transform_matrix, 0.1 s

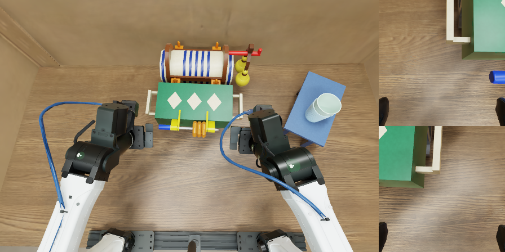R 334 -170 263, 53 -1 -85, -2 -100 -1, 92. L 349 184 264, 53 -4 -85, -5 -100 1, 92. Camera 148 -5 869, 33 3 -94, 0 -100 -3
right matrix: 0.850 -0.025 0.526 0.334 -0.025 -1.000 -0.007 -0.170 0.526 -0.008 -0.850 0.263; gripper: 0.092
left matrix: 0.846 -0.054 0.531 0.349 -0.039 -0.998 -0.039 0.184 0.532 0.012 -0.847 0.264; gripper: 0.092

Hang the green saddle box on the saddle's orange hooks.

right matrix: 0.845 -0.051 0.533 0.323 -0.038 -0.999 -0.035 -0.176 0.534 0.009 -0.845 0.267
left matrix: 0.853 -0.059 0.519 0.340 -0.045 -0.998 -0.040 0.183 0.520 0.011 -0.854 0.263; gripper: 0.093
